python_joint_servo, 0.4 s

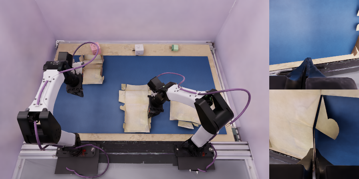R joints 37 95 53 -38 -16 38, 182 -82 34, -3 32 -95, 0 -95 -32, 2. L joints 1 82 73 -69 10 -1, 251 277 160, 19 -17 -97, 0 -98 17, 0. Camera -163 6 959, 48 0 -88, 0 -100 0
right.servo_j([0.639, 1.658, 0.923, -0.657, -0.276, 0.663])
right.gripper.move(0.002)
left.servo_j([0.015, 1.431, 1.267, -1.204, 0.182, -0.024])
left.gripper.move(0.000)

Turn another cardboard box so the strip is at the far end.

right.servo_j([0.641, 1.647, 0.935, -0.656, -0.270, 0.667])
right.gripper.move(0.000)
